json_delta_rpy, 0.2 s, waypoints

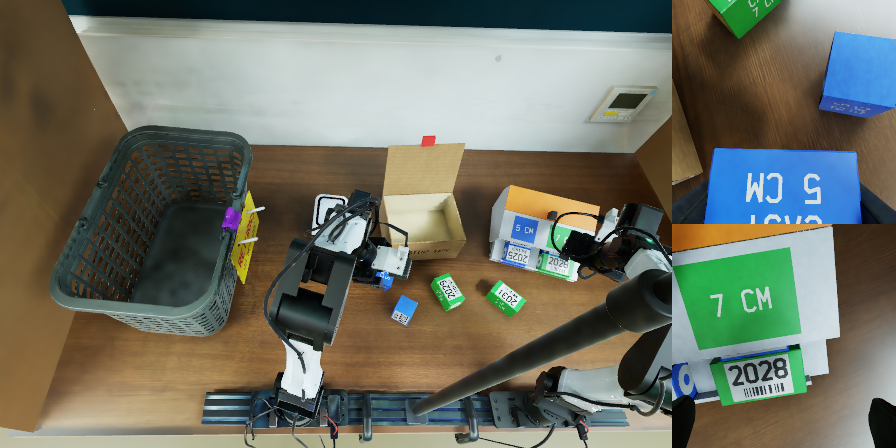R 313 -400 139, 45 -21 -87, -43 -90 0, 89. L 283 64 85, -9 -54 -84, -95 31 -10, 57. Camera -119 211 940, 54 -3 -84, 0 -100 4

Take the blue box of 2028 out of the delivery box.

{"right": {"position": {"x": 0.2, "y": -0.8, "z": -0.5}, "rotation": {"roll": 0.0, "pitch": 0.3, "yaw": -0.3}}, "left": {"position": {"x": -25.0, "y": 35.0, "z": 0.0}, "rotation": {"roll": 19.7, "pitch": -7.5, "yaw": -10.8}, "grip": 0.51}}
